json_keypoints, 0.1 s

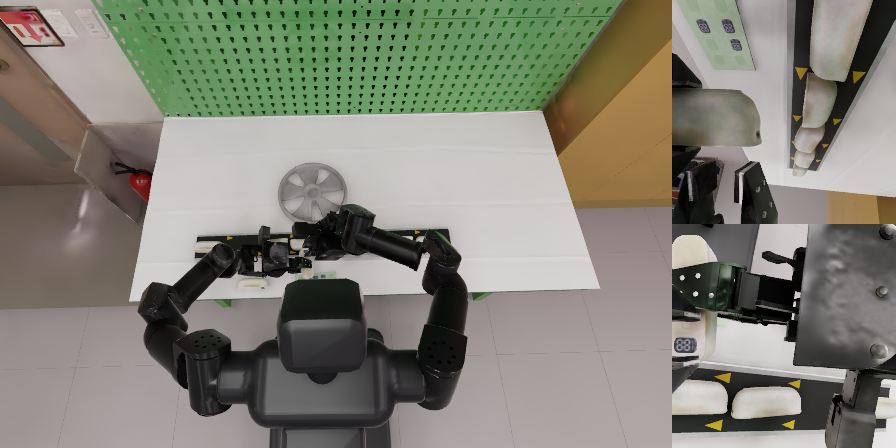R 422 67 188, -10 50 -86, 98 19 0, 24. L 378 76 145, 7 -87 -49, 9 -48 87, 39. Camera -23 -20 1427, 40 -1 -92, 0 -100 1
{"right": {"points": [434.5, 7.7, 291.3, 401.1, 63.1, 188.0, 443.8, 71.5, 187.8]}, "left": {"points": [369.7, 180.6, 203.9, 380.2, 62.1, 170.7, 375.0, 90.5, 119.6]}}

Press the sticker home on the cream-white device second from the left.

{"right": {"points": [438.4, -2.0, 305.0, 405.6, 53.3, 201.3, 449.1, 61.6, 201.5]}, "left": {"points": [369.1, 182.1, 201.9, 377.8, 73.3, 151.1, 376.0, 83.1, 133.8]}}
